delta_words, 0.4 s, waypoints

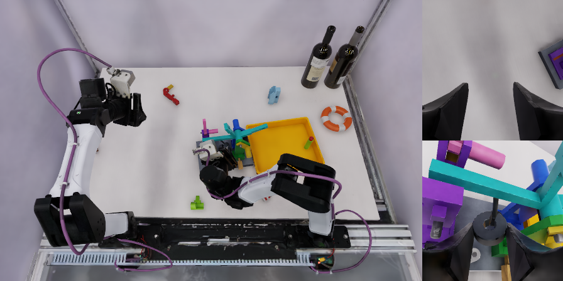R 17 872 451, -2 16 99, 89 -44 9, 38. L -264 741 518, 33 65 69, 93 -12 -34, 49. Camera 970, -2 87 49, 100 3 0

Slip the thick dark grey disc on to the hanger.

R left 2 up 1 away 2 tipaway 0 close 38 L right 0 open 1
